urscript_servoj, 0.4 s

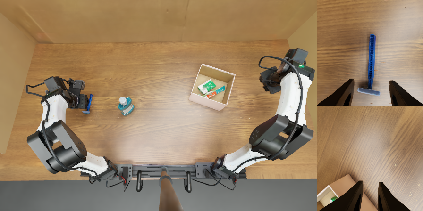R joints -29 107 97 -61 0 38, 378 -470 182, 30 -17 -94, -89 -41 -21, 22. L joints 30 100 66 -39 11 32, 340 405 80, 33 -3 -94, -10 -100 0, 40. Camera 32 23 908, 32 0 -95, -2 -100 0
servoj([-0.5101, 1.8758, 1.7006, -1.0654, 0.0022, 0.6593]) # right
rq_move(200) # right
servoj([0.5260, 1.7456, 1.1470, -0.6766, 0.1922, 0.5668]) # left
rq_move(155) # left

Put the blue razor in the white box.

rq_move(199) # right
servoj([0.4997, 1.8973, 1.0825, -0.4681, 0.1871, 0.5686]) # left
